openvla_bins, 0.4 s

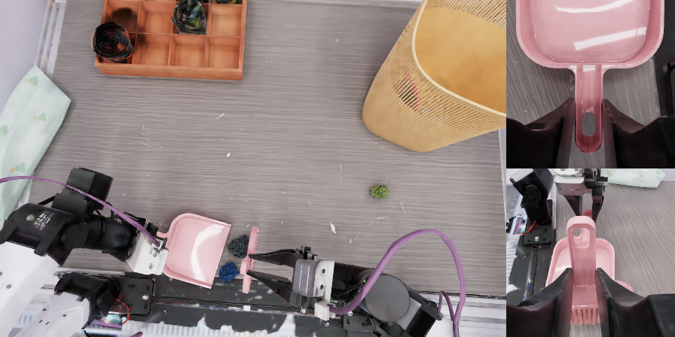R 0 160 536, -99 -15 4, 15 -97 16, 22. L -215 141 669, 55 30 78, -30 94 -15, 25. Camera 751, 0 -18 -98

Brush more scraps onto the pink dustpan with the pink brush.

128 128 128 128 129 128 0 128 129 129 129 128 128 0
